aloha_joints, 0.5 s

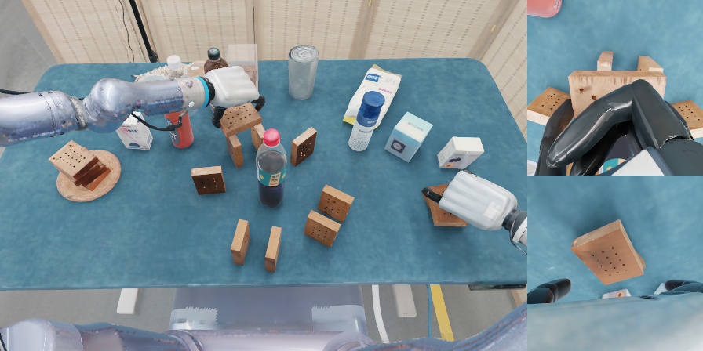R joints -5 -83 56 -60 -1 -60 -183, 347 -384 91, 42 -20 -89, 45 89 1, 93, tips -15 77 133, -22 157 138, -27 79 86, -39 82 70, -56 79 65. L joints -57 -83 -41 -74 38 -1 79, 515 81 148, 0 1 -100, 51 -86 0, 86, tips 13 80 131, 27 154 139, 30 80 88, 41 82 68, 57 79 64. Camera -3 -5 712, 54 3 -84, 3 -100 -2
[-0.987, -1.449, -0.723, -1.296, 0.663, -0.021, 1.385, 0.85, 0.013, 0.080, 0.131, 0.027, 0.154, 0.139, 0.030, 0.080, 0.088, 0.041, 0.082, 0.068, 0.057, 0.079, 0.064, -0.090, -1.449, 0.971, -1.043, -0.013, -1.056, -3.200, 0.91, -0.015, 0.077, 0.133, -0.022, 0.157, 0.138, -0.027, 0.079, 0.086, -0.039, 0.082, 0.070, -0.056, 0.079, 0.065]

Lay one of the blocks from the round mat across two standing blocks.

[-0.957, -1.643, -0.939, -1.063, 0.748, -0.283, 1.568, 0.42, 0.013, 0.080, 0.131, 0.027, 0.154, 0.139, 0.030, 0.080, 0.088, 0.041, 0.082, 0.068, 0.057, 0.079, 0.064, -0.070, -1.526, 0.975, -0.852, -0.038, -1.197, -3.281, 0.97, -0.015, 0.077, 0.133, -0.022, 0.157, 0.138, -0.027, 0.079, 0.086, -0.039, 0.082, 0.070, -0.056, 0.079, 0.065]
